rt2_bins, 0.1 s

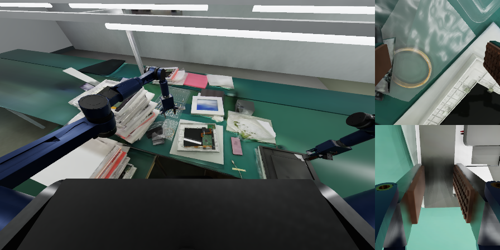R 284 -778 52, 0 6 -100, 20 98 6, 25. L 600 143 117, 0 -1 -100, 48 -87 1, 75. Base. Camera 21 -1 721, 63 1 -78, 0 -100 -1

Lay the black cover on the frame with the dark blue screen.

0 128 128 128 128 128 128 98 128 128 128 128 128 128 1 128 128 128
